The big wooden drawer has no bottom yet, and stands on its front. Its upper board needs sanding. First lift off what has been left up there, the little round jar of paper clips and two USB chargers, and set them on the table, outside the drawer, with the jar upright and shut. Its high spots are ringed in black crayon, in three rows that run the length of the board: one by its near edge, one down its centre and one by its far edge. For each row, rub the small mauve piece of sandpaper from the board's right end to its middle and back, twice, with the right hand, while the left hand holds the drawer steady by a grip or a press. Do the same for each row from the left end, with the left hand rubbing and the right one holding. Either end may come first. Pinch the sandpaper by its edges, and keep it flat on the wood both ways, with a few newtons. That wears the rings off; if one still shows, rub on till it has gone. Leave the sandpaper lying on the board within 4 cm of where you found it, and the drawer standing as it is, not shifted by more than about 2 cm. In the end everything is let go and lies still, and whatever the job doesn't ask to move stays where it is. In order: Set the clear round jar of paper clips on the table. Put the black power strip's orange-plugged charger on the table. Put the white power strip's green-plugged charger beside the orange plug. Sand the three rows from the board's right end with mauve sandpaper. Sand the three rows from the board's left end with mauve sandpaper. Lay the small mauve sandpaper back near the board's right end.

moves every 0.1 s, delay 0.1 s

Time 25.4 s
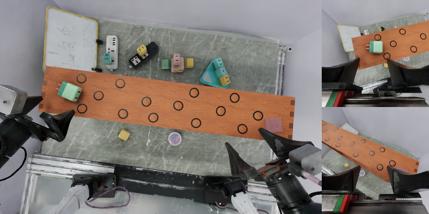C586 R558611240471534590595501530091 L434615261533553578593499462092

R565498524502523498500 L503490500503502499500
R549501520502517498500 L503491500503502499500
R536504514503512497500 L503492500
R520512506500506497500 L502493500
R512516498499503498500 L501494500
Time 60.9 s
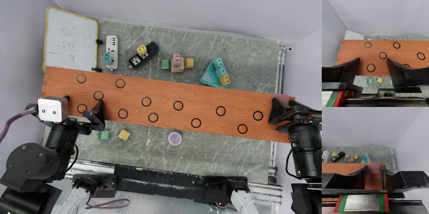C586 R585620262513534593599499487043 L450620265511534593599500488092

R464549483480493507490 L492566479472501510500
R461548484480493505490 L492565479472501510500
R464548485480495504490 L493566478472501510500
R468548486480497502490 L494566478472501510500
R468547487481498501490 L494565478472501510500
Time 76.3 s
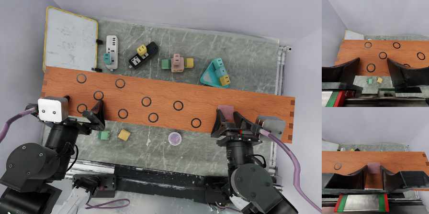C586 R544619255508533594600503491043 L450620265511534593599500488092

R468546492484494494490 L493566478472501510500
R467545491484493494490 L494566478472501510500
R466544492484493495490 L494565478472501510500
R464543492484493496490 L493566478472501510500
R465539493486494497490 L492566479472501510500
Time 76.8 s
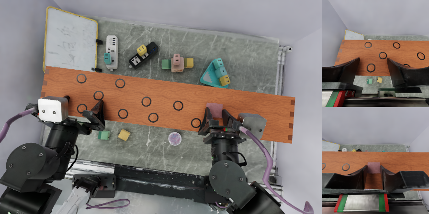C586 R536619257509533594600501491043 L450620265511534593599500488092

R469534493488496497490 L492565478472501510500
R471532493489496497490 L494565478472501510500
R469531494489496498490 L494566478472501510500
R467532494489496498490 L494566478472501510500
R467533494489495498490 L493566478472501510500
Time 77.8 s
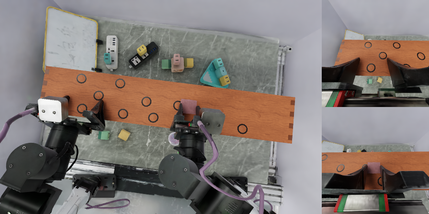C586 R519619259511532594599502487043 L450620265511534593599500488092

R459544492485491495490 L493566478472501510500
R461545491485490495490 L493565478472501510500
R464546491485489494490 L493565478472501510500
R464547490485488493490 L493566478472501510500
R461547490485487494490 L493566478472501510500
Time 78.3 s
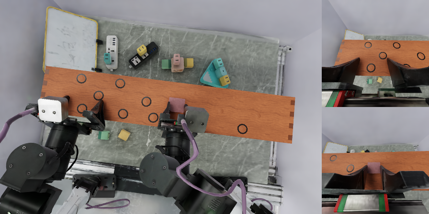C586 R511619261510531594599503488044 L450620265511534593599500488092

R459547490485486494490 L493566478472501510500
R458547490485485494490 L493566478472501510500
R459544491486484494490 L493566478472501510500
R460540492487483494490 L493566478472501510500
R467540492487485495490 L493565478472501510500
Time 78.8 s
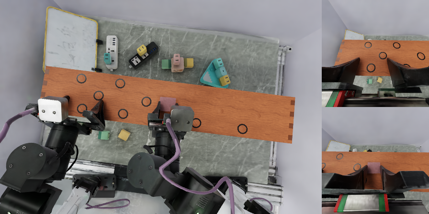C586 R505620261507531595600501492044 L450620265511534593599500488092

R469539492487485496490 L493566478472501510500
R471539491487486497490 L493565478472501510500
R471539491487487498490 L494566478472501510500
R473539491487488497490 L494566478472501510500
R474539491487488497490 L493566478472501510500
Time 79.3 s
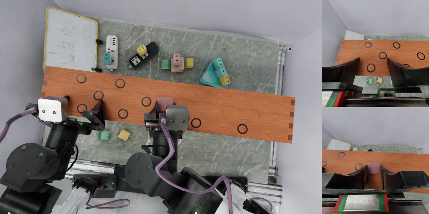C586 R504620261505531595600500494044 L450620265511534593599500488092

R474539491487488497490 L492565479472501510500
R474539491487488497490 L493566479472501510500
R474539491487488497490 L494566478472501510500
R499538494486494482490 L494565478472501510500
R525537496485499466490 L493566478472501510500
R534537495484502465490 L492566479472501510500
R543539493484504466490 L493565478472501510500
R547538491485506470490 L494565478472501510500
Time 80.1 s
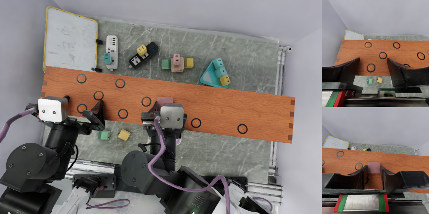C586 R504619261506533594600495495044 L450620265511534593599500488092

R553538489485507470490 L494565478472501510500
R559537488485509470490 L493565478472501510500
R566537487485509470490 L492565479472501510500
R570537487485509470490 L493565478472501510500
R573536487485509470490 L493565478472501510500
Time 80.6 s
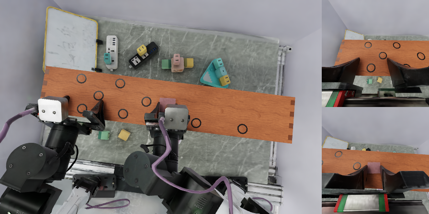C586 R507620260508533594600497492044 L450620265511534593599500488092

R572536488485508470490 L494565478472501510500
R568535490485507470490 L493565478472501510500
R564532490487506473490 L493566478472501510500
R561530491488505476490 L493565478472501510500
R561530491487505476490 L493566478472501510500
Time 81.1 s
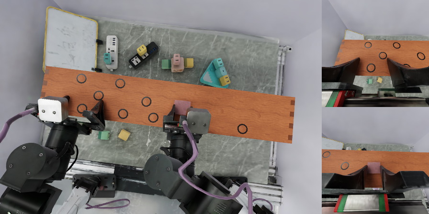C586 R518620258512533594599496489043 L450620265511534593599500488092

R560530491487504476490 L493566478472501510500
R559530490487504477490 L493566478472501510500
R558530489487503478490 L493565478472501510500
R559530488486503477490 L494566478472501510500
R558531488486503477490 L493566478472501510500
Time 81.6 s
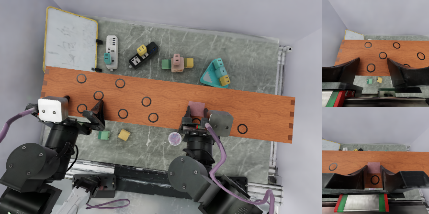C586 R528620257513533593599496487043 L450620265511534593599500488092

R557531488485503478490 L493566478472501510500
R557532487485503478490 L493565479472501510500
R559532486485503479490 L493566478472501510500
R558533485485503479490 L493565478472501510500
R558533485485503479490 L493565478472501510500
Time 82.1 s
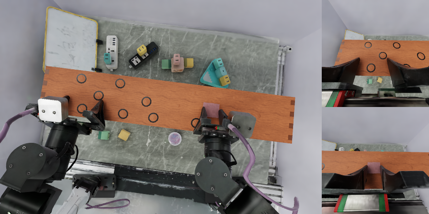C586 R538620256513534593599496487043 L450620265511534593599500488092

R557534484484503480490 L494566478472501510500
R555535484484504481490 L494566478472501510500
R555535483484504482490 L493565478472501510500
R555536482484504482490 L492565479472501510500
R555537481483504482490 L493566479472501510500
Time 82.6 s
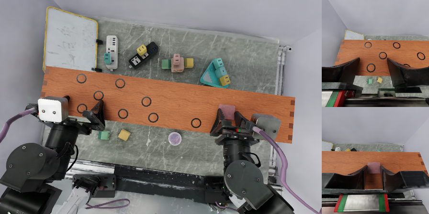C586 R549619255514534593599496487043 L450620265511534593599500488092

R556540480482504481490 L494566478472501510500
R554542479480503481490 L494565478472501510500
R555547477478504481490 L493565478472501510500
R556551475475504480490 L492566479472501510500
R553552475475504481490 L493565478472501510500
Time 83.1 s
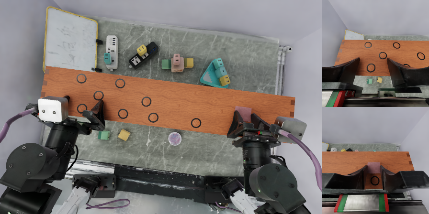C586 R560620253515534593599496485043 L450620265511534593599500488092

R550552474475504481490 L494565478472501510500
R548553474474504482490 L494566478472501510500
R548554474474505484490 L493565478472501510500
R548555474474505485490 L492566479472501510500
R547556473474505487490 L493566479472501510500
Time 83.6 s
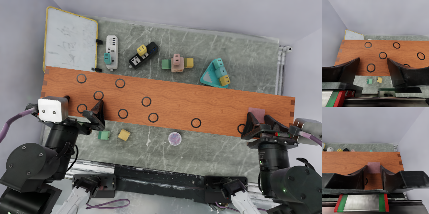C586 R569620252515534593599495486043 L450620265511534593599500488092

R546554474475505488490 L493566478472501510500
R544552475476504489490 L494565478472501510500
R541546477478503491490 L494566478472501510500
R538541480481502493490 L493565478472501510500
R537541480481502494490 L493566479472501510500
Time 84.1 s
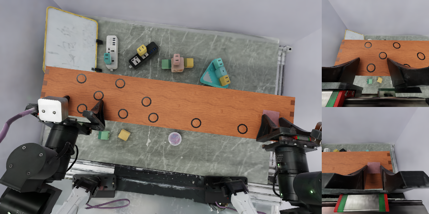C586 R579620250516534592599496484043 L450620265511534593599500488092

R538542480482502495490 L493566478472501510500
R529542480481502494490 L493565478472501510500
R521542481481502494490 L493565478472501510500
R514542482481502494490 L493566478472501510500
R514541482481503494490 L493565478472501510500
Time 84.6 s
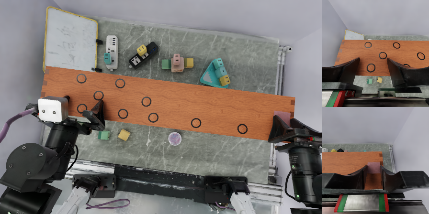C586 R585620250516534593599495485043 L450620265511534593599500488092

R514542482481503495490 L493565478472501510500
R513542482481503495490 L493565478472501510500
R514542482481503495490 L493565478472501510500
R513542482481503495490 L494566478472501510500
R495542484482498504490 L493566478472501510500
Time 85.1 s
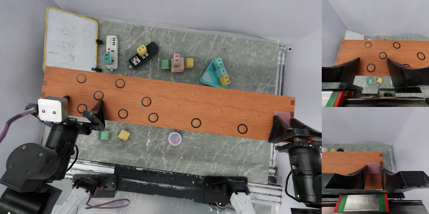C586 R585620250515534593599495486043 L450620265511534593599500488092

R477542486483492513490 L493565478472501510500
R470541487484491513490 L493565478472501510500
R466541488484491511490 L493566478472501510500
R462541488484492507490 L493565478472501510500
R461541489483493505490 L493565478472501510500
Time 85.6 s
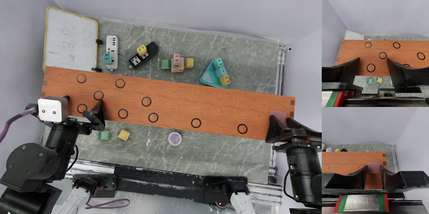C586 R579620250509534594600500490043 L450620265511534593599500488092

R466541489483496503490 L493566478472501510500
R471540491483499502490 L493566478472501510500
R472539492484500501490 L493566478472501510500
R471538493484500500490 L494566478472501510500
R471538493485500500490 L494565478472501510500
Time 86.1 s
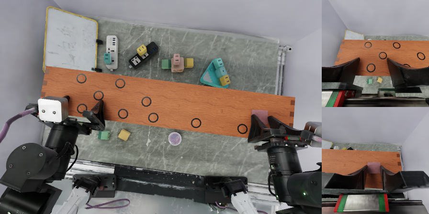C586 R568620251506534594600501493043 L450620265511534593599500488092

R472537493485500499490 L493565478472501510500
R472537493485499499490 L492566479472501510500
R470536494485499499490 L492565479472501510500
R471535494486499499490 L494566478472501510500
R470534494487499499490 L494565478472501510500
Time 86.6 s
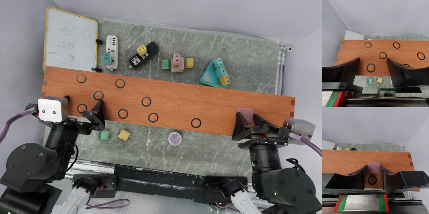C586 R557620253506534594600501493044 L450620265511534593599500488092

R470534494487499499490 L494565478472501510500
R469533495487498499490 L493566479472501510500
R468533496488498498490 L492566479472501510500
R469532496488498498490 L493565478472501510500
R468532495489498498490 L494566478472501510500
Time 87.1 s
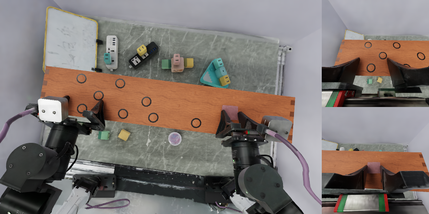C586 R547620255507533594600502492044 L450620265511534593599500488092

R468531496489497498490 L494566478472501510500
R468530495489497498490 L493565478472501510500
R468529496489497498490 L492566479472501510500
R468529495489497498490 L493566479472501510500
R470529495490497498490 L493565478472501510500
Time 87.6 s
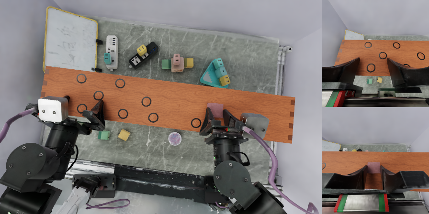C586 R537619257508533594600502491044 L450620265511534593599500488092

R470529494490497498490 L494566478472501510500
R470531495489496497490 L494566478472501510500
R468531495489496498490 L493565478472501510500
R469530495490496498490 L493565478472501510500
R470530494490496498490 L492565478472501510500
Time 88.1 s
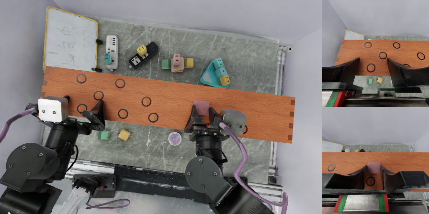C586 R528620258509532594599502490044 L450620265511534593599500488092

R470530494490496498490 L493566478472501510500
R467532494489495498490 L493566478472501510500
R465535494488494497490 L494566478472501510500
R464538494488493497490 L493565478472501510500
R462541493487493497490 L493565478472501510500
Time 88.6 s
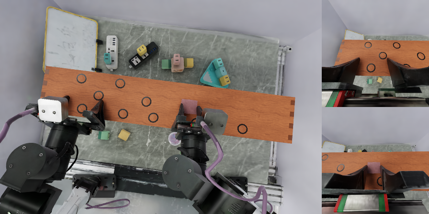C586 R519620259510532594599503489044 L450620265511534593599500488092

R463541492487492497490 L493566478472501510500
R462541493487492497490 L493565478472501510500
R463541492486491496490 L493565478472501510500
R462541492486490496490 L493566478472501510500
R462542492486488496490 L494566478472501510500
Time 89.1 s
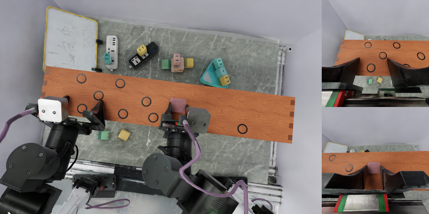C586 R511620260510531594599504488044 L450620265511534593599500488092

R462543491486487496490 L494565478472501510500
R462542491486486496490 L493566478472501510500
R458542491486485495490 L492566479472501510500
R459539492487484495490 L492566479472501510500
R462535493488484496490 L493566478472501510500
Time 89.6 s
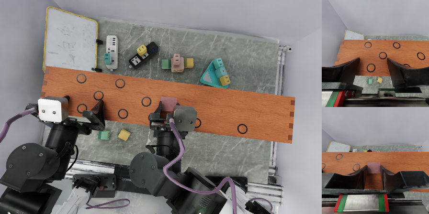C586 R505620261506531595600503492044 L450620265511534593599500488092

R469535492488485496490 L494566478472501510500
R471535492488486497490 L494565478472501510500
R473535492488487497490 L494566478472501510500
R474535492488488497490 L493565478472501510500
R475535492488488497490 L492565479472501510500
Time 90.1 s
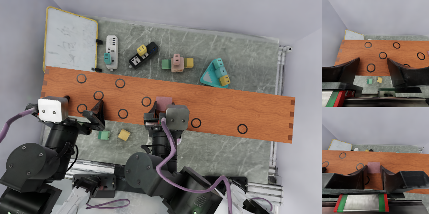C586 R503620261504531595600503494044 L450620265511534593599500488092

R476535491488488497490 L492566479472501510500
R477535491488488497490 L493565478472501510500
R477535491488488497490 L494565478472501510500
R502536493487494481490 L494566478472501510500
R529536495486500465490 L493565478472501510500
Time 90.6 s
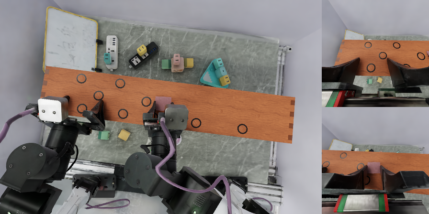C586 R503620261504531595600502495044 L450620265511534593599500488092

R538537494485503463490 L493565478472501510500
R547537493485506466490 L493566478472501510500
R551537490485507469490 L493565478472501510500
R557536489486508469490 L493566478472501510500
R563536488486509469490 L493565478472501510500
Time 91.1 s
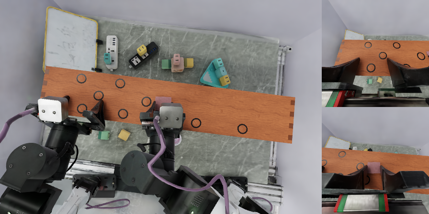C586 R503620261505533594600497495044 L450620265511534593599500488092

R569536487486510469490 L493566478472501510500
R572535488485510469490 L493566478472501510500
R572535489485510470490 L493566478472501510500
R571534490486509470490 L493566478472501510500
R570534489486508472490 L493566478472501510500
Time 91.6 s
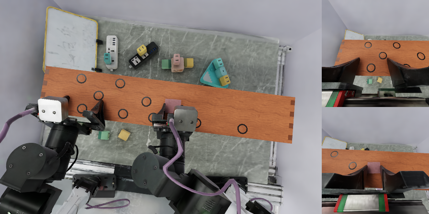C586 R511620259509534594600497491044 L450620265511534593599500488092

R567531490487506474490 L494565478472501510500
R562528491488505476490 L494565478472501510500
R560528491488505477490 L493565478472501510500
R559528491488504477490 L492566479472501510500
R558528490488504478490 L492566478472501510500
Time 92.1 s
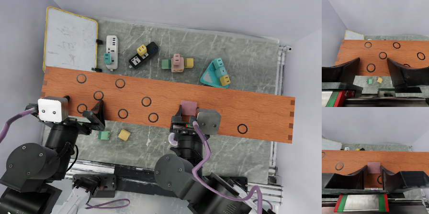C586 R522620258513533593599496488044 L450620265511534593599500488092

R559529489487503478490 L494565478472501510500
R559529489487503479490 L494565478472501510500
R558530489487503479490 L494565478472501510500
R557530488487503479490 L492565479472501510500
R556530487486503479490 L492565479472501510500
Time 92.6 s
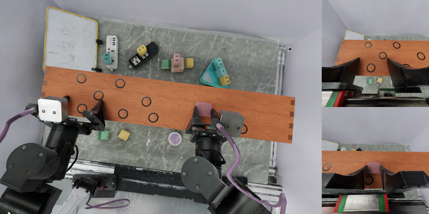C586 R533620257513533593599496487044 L450620265511534593599500488092

R556531487486503480490 L493565478472501510500
R557531486486503480490 L494566478472501510500
R557532485485503481490 L494566478472501510500
R557532484485503480490 L493565478472501510500
R555533484485503481490 L493566479472501510500
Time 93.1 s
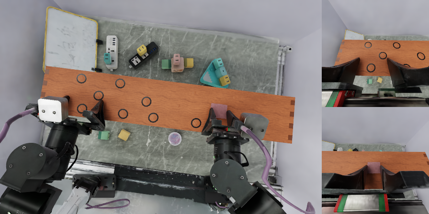C586 R544620256514534593599496487044 L450620265511534593599500488092

R553534483485503482490 L493566478472501510500
R553535483484503483490 L493565478472501510500
R554535482483504483490 L493566478472501510500
R552536482483503483490 L493566478472501510500
R550536481483503484490 L493566478472501510500
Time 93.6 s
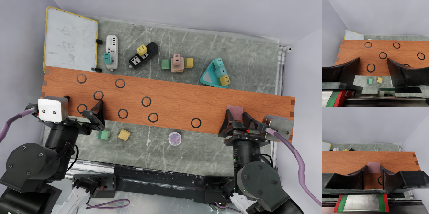C586 R555620254514534593599496486044 L450620265511534593599500488092

R549537481483503485490 L493565478472501510500
R549538481483503485490 L493566478472501510500
R548538481482503486490 L494566478472501510500
R547539480482503487490 L494566478472501510500
R546540480481503488490 L493565478472501510500
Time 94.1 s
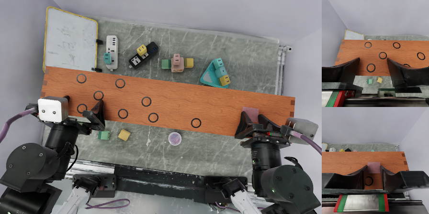C586 R566620253515534593599496485044 L450620265511534593599500488092

R544540480481502489490 L492565479472501510500
R544541480481502490490 L492566479472501510500
R542542480481502491490 L494565478472501510500
R541542480481502492490 L494565478472501510500
R540542480481502492490 L494565478472501510500
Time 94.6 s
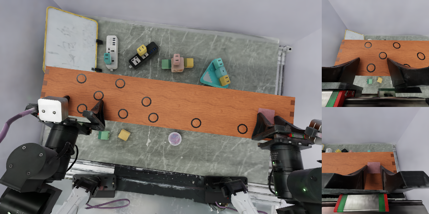C586 R577620251516534593599497485044 L450620265511534593599500488092

R539542481481502493490 L493565479472501510500
R538542480482502494490 L492565479472501510500
R530542481481502494490 L493566478472501510500
R521541481482502494490 L493565478472501510500
R514541482481502494490 L494566478472501510500
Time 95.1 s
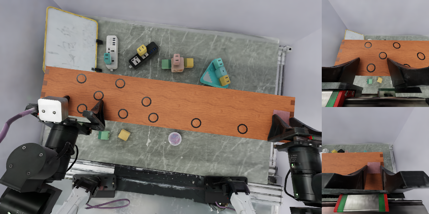C586 R585620250515534593599496485044 L450620265511534593599500488092

R513539481482503494490 L493566478472501510500
R513540482482503495490 L493565478472501510500
R513539481482503495490 L493565478472501510500
R513539481483503495490 L493566478472501510500
R513539481483503495490 L493565478472501510500
R505510488494500500490 L493565478472501510500
R497484495505497504490 L493565478472501510500
R496493480500497504490 L494566478472501510500
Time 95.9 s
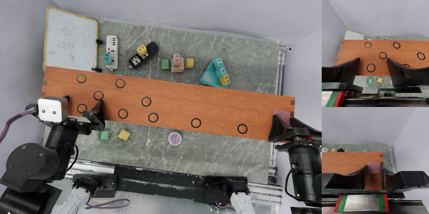C586 R585620250514534593599496486044 L450620265511534593599500488092

R495502466495498503490 L493565478472501510500
R498501460497500502490 L493565478472501510500
R499498458 L493566478472501510500
R500499468500501501490 L493566478472501510500
R502500481502501500490 L493566478472501510500
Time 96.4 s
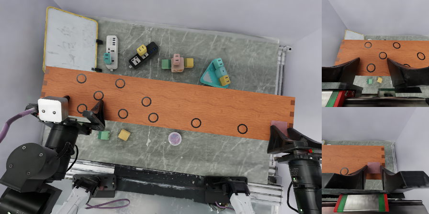C586 R583620241511537592599499489044 L450620265511534593599500488092

R503504490501501500490 L493566478472501510500
R503510494499502500490 L493565478472501510500
R503514494497502500490 L494565478472501510500
R504520493494502500490 L494566478472501510500
R504530489489502501490 L493565478472501510500
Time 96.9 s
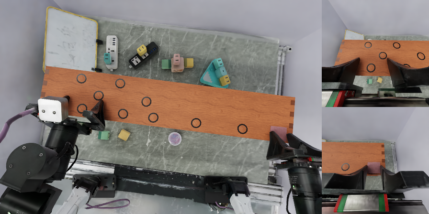C586 R582620239510535593599499490044 L450620265511534593599500488092

R504540485484502501490 L492566479472501510500
R503542482482502501490 L492566479472501510500
R503546481480502501490 L494565478472501510500
R503546481480502501490 L494566478472501510500
R503544482481502501490 L494566478472501510500
R503544482481502501490 L493566479472501510500
R503544482481502501490 L493565478472501510500
R503544482481502501490 L493566479472501510500
R503544482481502501490 L493565478472501510500
R503544482481502501490 L493565478472501510500
R503544482481502501490 L493565478472501510500
R495544482481500504490 L493565478472501510500
R487544483482497507490 L493566478472501510500
R480544484482497506490 L494565478472501510500
